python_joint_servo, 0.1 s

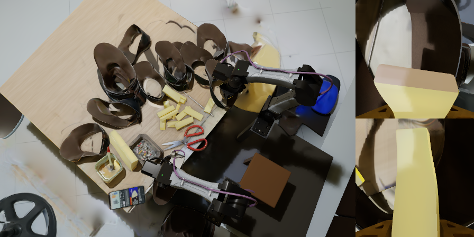R joints 7 80 52 -62 1 39, 216 -210 74, 0 -2 -100, -54 -84 1, 30. L joints 8 90 60 -63 4 88, 249 257 69, -3 -7 -100, -98 -18 5, 28. Camera 199 292 1251, 13 -22 -97, -86 -51 0
right.servo_j([0.116, 1.390, 0.906, -1.087, 0.020, 0.675])
right.gripper.move(0.030)
left.servo_j([0.144, 1.562, 1.040, -1.091, 0.064, 1.530])
left.gripper.move(0.028)

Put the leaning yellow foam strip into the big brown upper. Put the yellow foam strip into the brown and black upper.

right.servo_j([0.086, 1.455, 0.886, -0.976, 0.023, 0.635])
right.gripper.move(0.024)
left.servo_j([0.136, 1.599, 0.976, -0.933, 0.059, 1.539])
left.gripper.move(0.023)
